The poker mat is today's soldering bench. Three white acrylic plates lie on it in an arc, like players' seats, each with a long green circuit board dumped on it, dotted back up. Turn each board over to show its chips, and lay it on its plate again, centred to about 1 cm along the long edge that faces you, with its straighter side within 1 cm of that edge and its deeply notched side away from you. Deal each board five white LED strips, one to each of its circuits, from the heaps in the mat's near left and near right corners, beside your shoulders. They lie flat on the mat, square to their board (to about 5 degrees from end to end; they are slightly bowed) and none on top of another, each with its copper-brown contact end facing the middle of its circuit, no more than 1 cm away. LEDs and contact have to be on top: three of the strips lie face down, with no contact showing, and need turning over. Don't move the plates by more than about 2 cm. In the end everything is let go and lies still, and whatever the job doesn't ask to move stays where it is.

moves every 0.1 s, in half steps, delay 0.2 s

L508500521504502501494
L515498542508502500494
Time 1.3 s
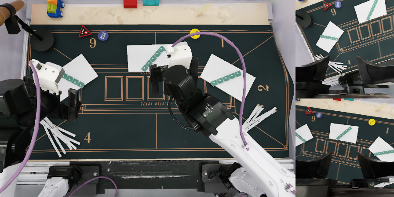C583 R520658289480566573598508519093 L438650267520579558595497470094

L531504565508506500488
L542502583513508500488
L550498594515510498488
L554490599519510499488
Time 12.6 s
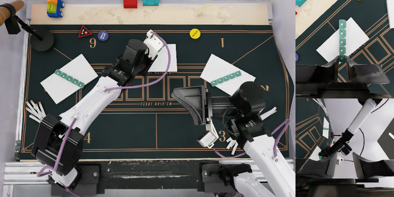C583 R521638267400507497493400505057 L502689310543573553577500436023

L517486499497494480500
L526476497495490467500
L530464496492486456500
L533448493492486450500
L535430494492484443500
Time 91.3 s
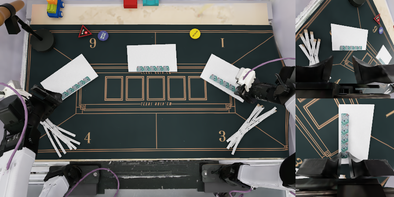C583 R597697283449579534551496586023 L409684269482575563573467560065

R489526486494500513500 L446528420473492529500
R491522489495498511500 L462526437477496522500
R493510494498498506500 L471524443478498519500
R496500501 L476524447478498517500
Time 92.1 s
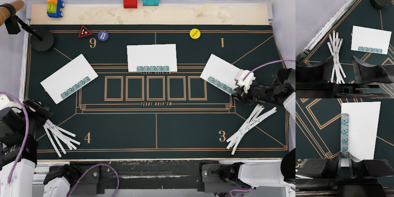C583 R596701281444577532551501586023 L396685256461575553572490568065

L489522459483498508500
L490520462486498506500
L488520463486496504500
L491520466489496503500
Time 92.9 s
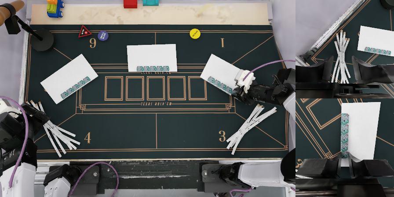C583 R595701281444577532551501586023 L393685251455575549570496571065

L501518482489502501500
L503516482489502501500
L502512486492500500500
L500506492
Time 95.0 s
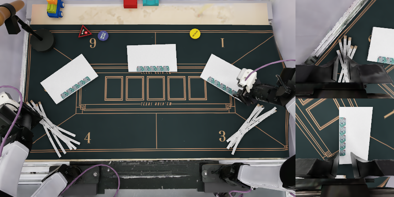C583 R597696283448577536552495585042 L383699255457580542572502569026

R545494476482556491523 L482484532512502503500
R543502469481558492516 L485486529512502503500
R543504469481560492500 L486486527512502503500
R541502468485562494500 L488490526510502503500
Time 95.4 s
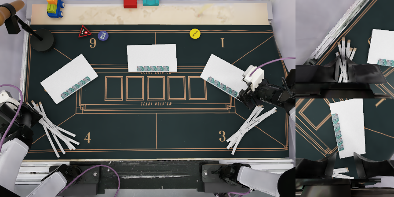C583 R601692281458580542565494576065 L382700256457579543573502569020

R542498471488562492500 L489492524510502503500
R541498473492564493500 L491492522508502502500
R541496474493564494500 L492490521508502502500
R540496476495564494500 L494490519508502500500
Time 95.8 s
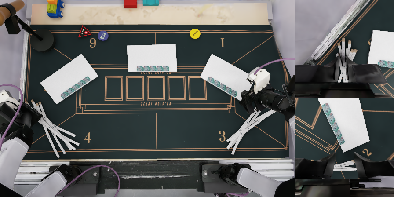C583 R605692274474586544584498554065 L381701257457579544573502569020

R540496476496564493500 L494488519508502500500
R540496478498564493500 L494488519508502500500
R540496478500564494500 L494488519508502500500
R540496478504566495500 L492488519508502502500
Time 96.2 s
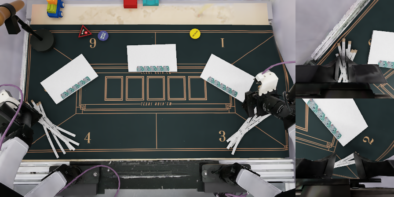C583 R609691269488588546595497530065 L381701257457579544573502569020

R542496479506566493500 L493488517508502502500
R541496481508566494500 L494488515506502502500
R540494485508564494500 L494490513
R539492487512564493500 L495492509
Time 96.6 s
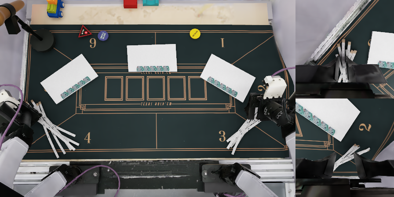C583 R612690264502588547600496503065 L381701258457578545573501569020

R540492485512564493500 L495492509
R540492485515564492500 L496494505
R542492485517566492500 L497496503
R541492487519564493500
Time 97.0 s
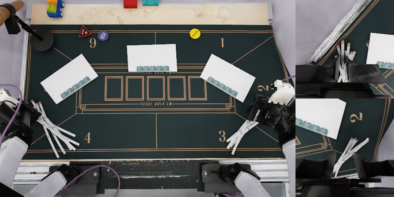C583 R615690259516587547597495477065 L380700259457577546573500568020

R542492485519564493500
R543490488521562492500
R540490491521558492500
R537490494519550493500
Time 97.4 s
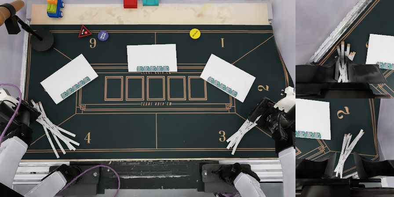C583 R617689255529584546588496452065 L380700259456577547573500568020

R537490496517544492500
R535490496517542492500
R533492495515538492500
R528492496513530491500
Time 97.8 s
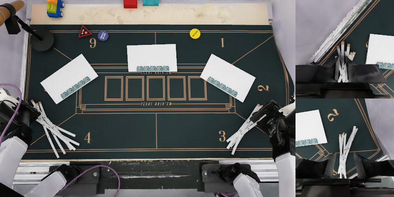C583 R620689252539581544576499435065 L380700259456577547573500568020

R525494499510522493500
R522494502506516493500
R522494504506512493500
R523494507504510493500
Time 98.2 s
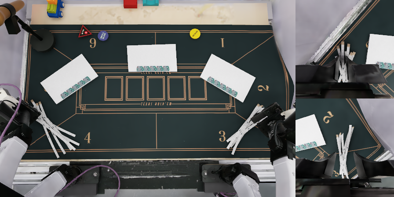C583 R620689251543579543570501428065 L380700259456577547573500568020

R521494506504510493500
R521494508504510493500
R521494508504510493500
R519496508504508493500
R513498506501506496500
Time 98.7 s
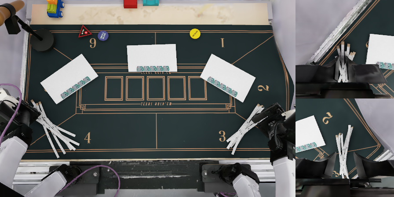C583 R621689251544579543568501427065 L380700259456577547573500568020

R508502502
R504504501
hold
hold
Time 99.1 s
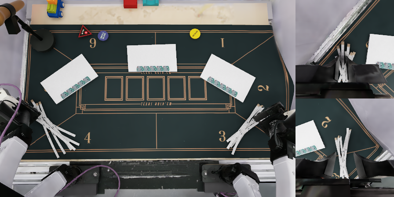C583 R623688251548577542566500425065 L380700259456577547573500568020

R499496502
R499496502
R499496502
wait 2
R499496502
hold
R502496513505494497494
R503494524507490496494 L502498501
R504500543510484495488
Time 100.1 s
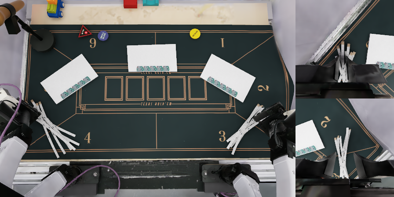C583 R623689251548577542565500424065 L380700259457577547573500568020

R505508556510478495488 L502496501502500501500
R502518565508472494488 L501496502
R501520569508468494488 L501496502
R497522568506466493488 L501496502
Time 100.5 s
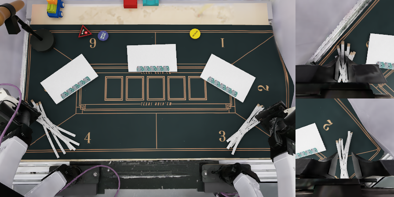C583 R625690255548576545567501426050 L380700259457577546573500568020

R493522567506468495488 L501496502
R493512552506474495488 L499496502
R494512542505480497488 L499496502
R496508536505482497488 L499496502
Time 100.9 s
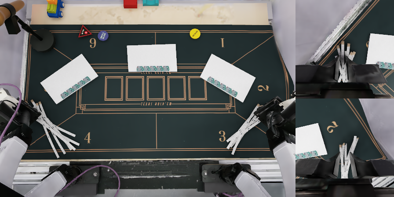C583 R625695261543576548574501433033 L380700259457577546573500568020

R495510532502484499489 L500496500
R493510525501486498493
R493508523501490498500 L500496500
R494504521502490499500
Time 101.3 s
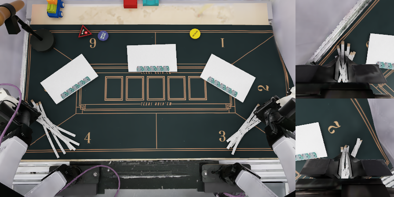C583 R625699263541577549577501436017 L380700259457577546573500568020

R494504519502490499500
R495502517503490497500
R495502517505492497500
R494504515502492499500
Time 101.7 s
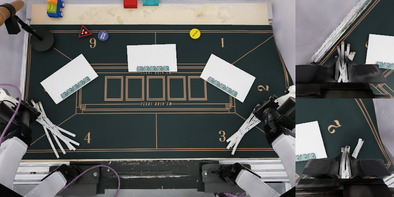C583 R625701264540578549577501436016 L380699259456577547573500568020

R492508512502492499500
R490510507500492500500 L502504499
R490508507500492500500 L502504499
R488508505500492500500 L503504497
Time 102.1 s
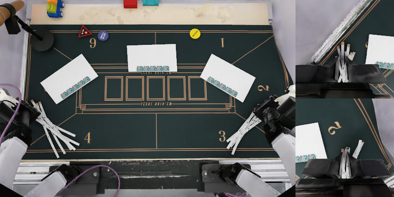C583 R626701265540577550577501436016 L380699260456576547573500568020

R488508505500492500500 L503504497
R488506505500492500500 L503504497
R486506504500490500500 L502504499
R487508502500492500500
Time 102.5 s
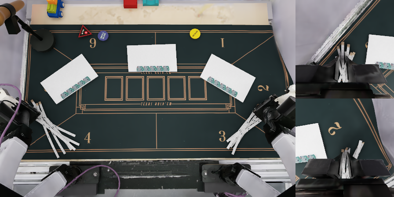C583 R626701265540577550577501436016 L380699260456576547573500568020

R487508502498492499500
R490508499498494501500
R491510495
R496508493
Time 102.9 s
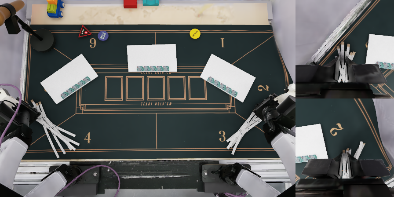C583 R625701266540576551578501438016 L380699259456576547573500568020

R498506493
R499502496
R499502496
R499502496
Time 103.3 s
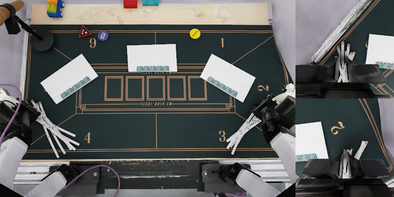C583 R624702266539576552580501439016 L380699259456577547573500568020

R499502496
R499502496
R499502496
R499502496
R499502496
R499502496
hold
R499502498 L501502498500500500494
R499504498 L501502498500500500494
R499504498 L501500498500500500490
R499506498 L500500500500500500492
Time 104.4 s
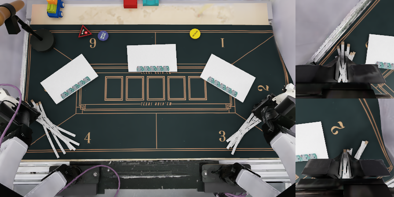C583 R624702266539577552580501439016 L380699259456577547573500568017

R499506498 L499498502500500500493
R499504498 L499498502500500500495
R499504498498500501494 L498494501502500501495
R499506498498500501494 L497490503502500501495
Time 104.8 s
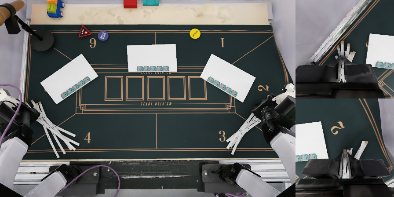C583 R624702266539576552580501439016 L380699259456577547573500568009

R499504498498500501492 L496482505501500502504
R499504498498500501494 L494472505
R498504499498500501495 L498458506501496502500
R498504499499500502495 L503442505500494500500
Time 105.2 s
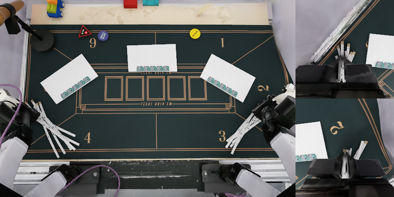C583 R625702266539577551579500439008 L380699259456577547573500568009

R499500502500500500495 L512430524501494502500
R501494502502500501504 L522426540503496505500
R503486505502500499500 L524440545503500505500
R504478507504500499500 L522454540503502503500
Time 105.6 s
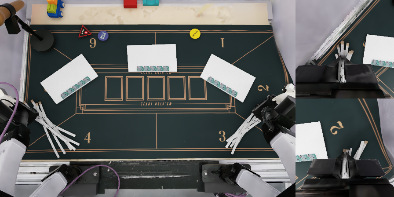C583 R625702266539577551579500439008 L382694260456577547572499569009

R499464504502502499500 L506466523
R496450501502504501500 L496472513503496505500
R485442508 L491476508503496505500
R487434523505506497500 L491476508503496505500
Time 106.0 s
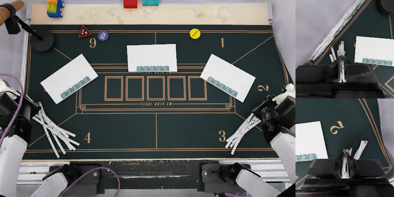C583 R624702265538578550579500439008 L386690266457576549574499567009

R489430538510504493500 L491476508
R496432541513506491500 L491476510
R504438537515506490500 L493476510
R508440538518506489500 L494480507
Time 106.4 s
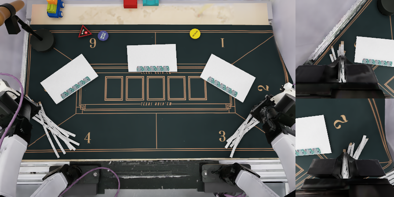C583 R619699264535581547580500440008 L386690266457576548573499568009

R510440545518504487500 L497488503
R509438548520502487500 L498496499
R510436553523500486500
R513438550523502486500
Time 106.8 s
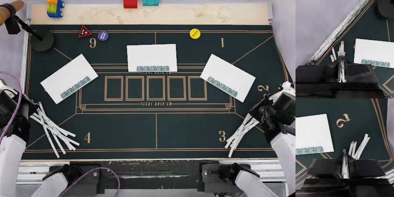C583 R617698265535582546580500440008 L385687267455575549573500568009

R514440544520502487500
R519442543520504487500
R519442541520504487500
R520442539520504487500
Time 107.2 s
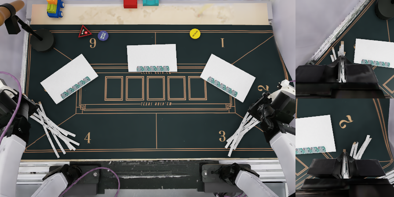C583 R616697266534581547581500441008 L385687267455575549573500568009

R520444539520504487500
R517448536518504489500
R511464526513502491500
R506484514507502496500
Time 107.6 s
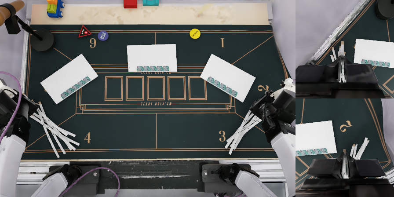C583 R617693269537578550580501440008 L385687267455575549573500568009

R505498506
hold
hold
R501504498
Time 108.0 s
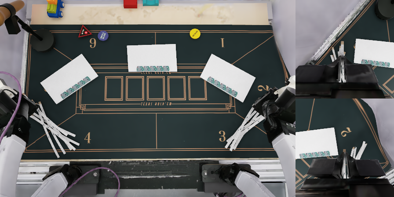C583 R618690271540575553579501439008 L385687267455575549573500568009

R499504498
R499506496
R499506496
R499506496
R499506496
R499506496
R490508499498504501500 L513504504499498498500
R479510502497510503500 L523506507499494498500
R454514514497512503500 L550512515497496495500
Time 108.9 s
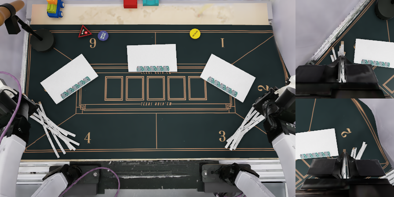C583 R619689272540574554579501439008 L385687267455575549573500568009

R433518524494510505500 L570520518495498494500
R435518523493510504500 L565522513493496496500
R435514523493510502500 L569524508493496496500
R435508523496510499500 L568524503492496498500
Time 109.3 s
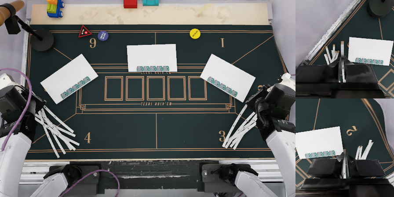C583 R611691275539575553578503438008 L393687271457575551575497566009

R429508523497508497500 L574522505492496500500
R421510521497506497500 L579524502492498500500
R424510517497506495500 L576524497493498502500
R423510515499506496500 L574522495495498503500
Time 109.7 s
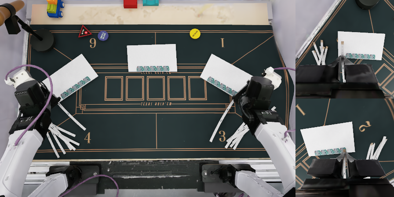C583 R599693280538576553579503438008 L406689275461576552577496563009

R452506507497508495500 L546518491495494503500
R456508508500506494500 L546520486494496505500
R458510509502504494500 L553518484494496505500
R440514514502500492500 L568518487496500507500
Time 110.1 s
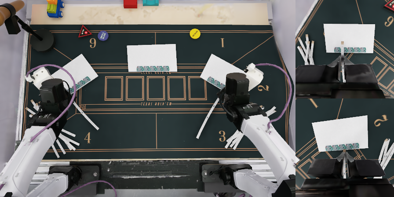C583 R586694283538575554579504439008 L420691277464576554580495560009

R446520515502496494500 L577522487496506505500
R466520517502498494500 L562520489498504506500
R487518517 L545518490500500506500
R494514515502502494500 L529516492500498506500
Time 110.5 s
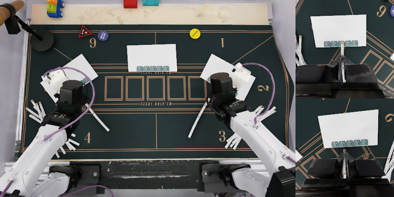C583 R578697284537575555581503442008 L431693277467576556583495556009

R495514509 L518522495500498506500
R498510506499500496500 L507524498500498506500
R501510502497500495500 L502526501500500506500
R505514497495500494500 L501526498500500506500
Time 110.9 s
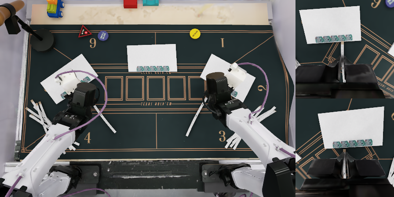C583 R576700286537574556581503442008 L439695276469576557585495553009

R506514495493500494500 L496522493498500508500
R506510495495500494500 L491526487495500509500
R506508495495500494500 L485528481493498508500
R506506495495500494500 L482532476491498510500
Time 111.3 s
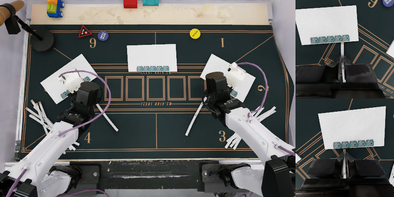C583 R576701286537574556581503442008 L441697278470575559585494552009

R506506495495500494500 L481532474491498510500
R506506495495500494500 L479530473491498510500
R506506495495500494500 L479528473491498510500
R503504497497500495500 L479528471489498509500
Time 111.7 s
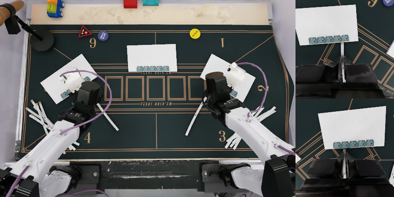C583 R576701286537574556581503442008 L442698279470575559586494551009

L480528469488498511500
L480528469488498511500
L480526469489498509500
L481522472491498510500
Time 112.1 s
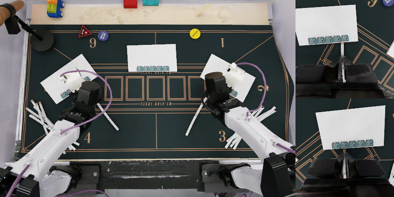C583 R576702286539574555581501441008 L442698279470575559585494552009

L485516479494500507500
L493508490496500505500
L495504494
hold
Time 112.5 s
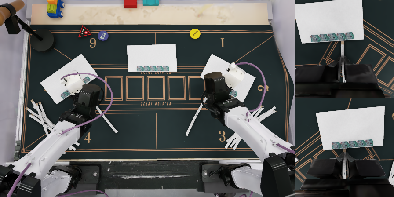C583 R576702286539574555581501441008 L440701276467576556585498553009

hold
hold
hold
R500500500500500500514 L500498500498500499514
R500500500500500500513 L500498500500500500512
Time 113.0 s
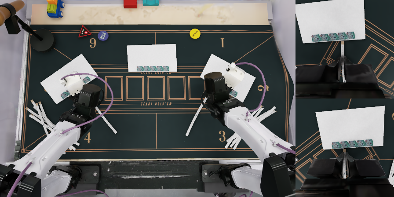C583 R576702285539574555581500442008 L439701275466576555585500553009

R500500500500500500510 L502498501500500500510
L503498503
L501498502
L501498502
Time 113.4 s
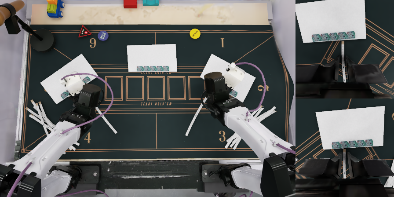C583 R576702285539574555581500442021 L439702275466576555585500553020

R499496502 L502494507
R498492506502500501500 L504488509505500497500
R497480512506500502500 L508478517507502496500
R494472515510500503500 L512466524512502495500
R500462515509498505500 L505454526512506493500
R507452512511496505500 L498442529513508491500
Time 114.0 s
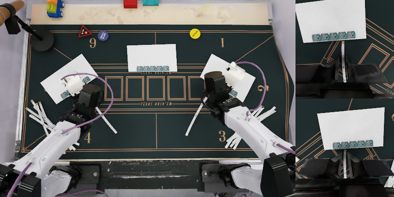C583 R576701286539574555581501442021 L439702275466576555585500552020

R532446497507498504500 L472440519509510492500
R554446485505498506500 L446448507503510490500
R559460476 L442460500500508494500
R565480456494500505540 L440474485495510494540
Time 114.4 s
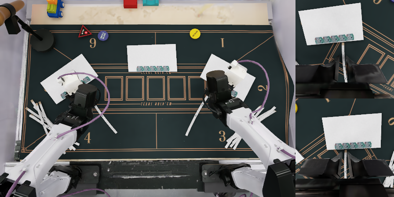C583 R576697287538572557582502443021 L438698276468575558587499550020

R562498439486498504540 L444486471491514495540
R569504428484498506533 L433492459489514495533
R550504444488498505506 L454496466492512493507
R546504443490498505500 L459494463493512494500
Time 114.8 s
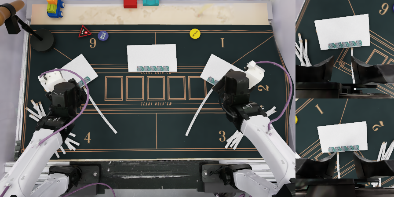C583 R588690284540572557580503441060 L425692275468576556586499550060

R541506437490496505500 L458494459495514494500
R554508424490498507500 L440494449495512494500
R543506438492500506500 L457492462498510493500
R537506438494498507500 L465494463500514494500
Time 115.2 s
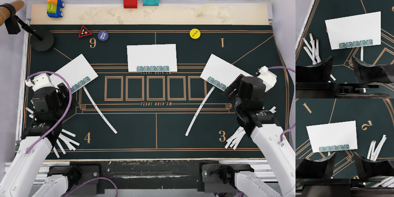C583 R597689277540574553579500439065 L415692268469579553587500550065

R532512434491496508500 L467496457500516494500
R541516418491498508500 L450494442501512496500
R532512434494500507500 L466492459503512497500
R521512442496498507500 L477492464505512497500
